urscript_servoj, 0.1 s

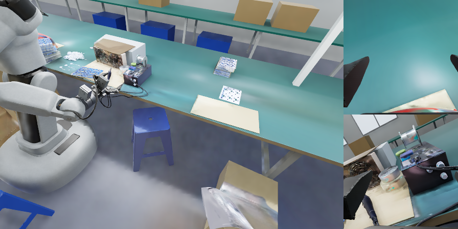R joints -125 91 80 104 65 7 -61, 152 -482 105, 100 -3 1, -2 -90 -43, 98. L joints 94 -10 -67 -100 -68 35 23, 541 455 218, 77 -30 -56, -36 -93 1, 98. Camera -459 -1032 590, 69 22 -69, 37 -92 8
servoj([-2.1738, 1.5895, 1.3990, 1.8219, 1.1268, 0.1309, -1.0569]) # right
rq_move(0) # right
servoj([1.6341, -0.1804, -1.1624, -1.7419, -1.1909, 0.6119, 0.4024]) # left
rq_move(0) # left

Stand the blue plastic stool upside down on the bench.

servoj([-2.1184, 1.5961, 1.2937, 1.5856, 1.2700, 0.0990, -1.1622]) # right
